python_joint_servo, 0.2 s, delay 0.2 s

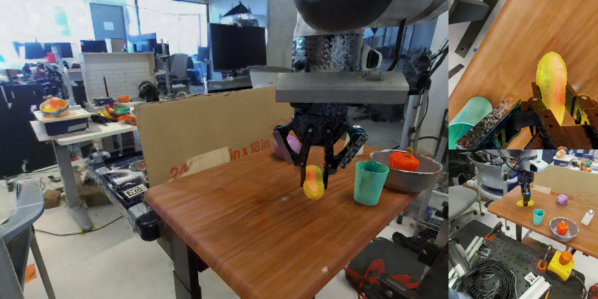R joints 53 23 -40 -135 25 149 45, 499 90 56, 0 -3 -100, 78 63 -2, 29. Camera 275 431 253, 76 -55 -35, -59 -81 -1
arm.servo_j([0.934, 0.394, -0.700, -2.350, 0.430, 2.605, 0.782])
arm.gripper.move(0.029)

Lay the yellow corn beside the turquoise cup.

arm.servo_j([1.042, 0.328, -0.775, -2.457, 0.481, 2.642, 1.126])
arm.gripper.move(0.000)
